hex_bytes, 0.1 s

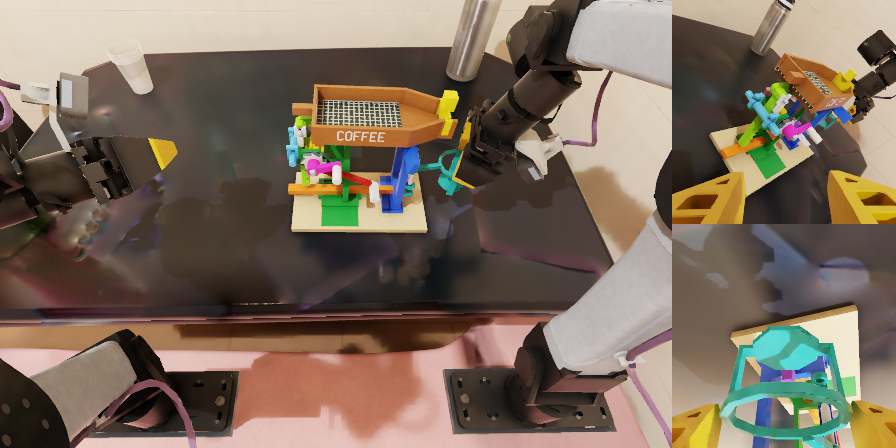R 209 425 418, -32 94 13, -30 3 -95, 62. L -213 311 326, 76 17 63, 60 -55 -58, 37. Camera 547, 0 82 57, 100 0 0

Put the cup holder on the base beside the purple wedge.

8057FA81E7F580A7F1C5B7FD7FD8008008008009C6
